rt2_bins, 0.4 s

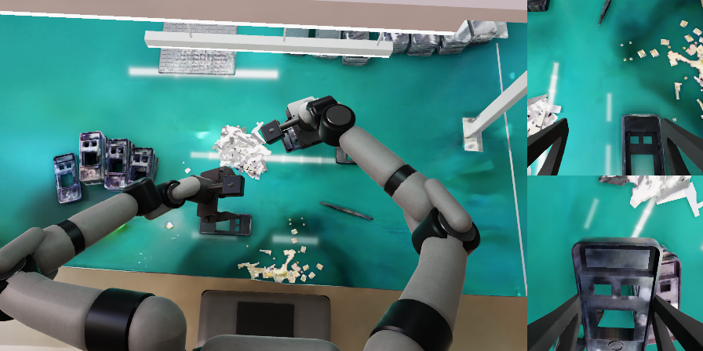R 520 -51 123, 0 8 -100, 90 43 4, 54. L 350 90 111, 2 -72 -70, -100 -2 -2, 75. Camera 76 19 1169, 31 1 -95, 7 -100 1

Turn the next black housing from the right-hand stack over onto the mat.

0 112 127 139 144 132 123 122 129 127 130 120 127 128 40
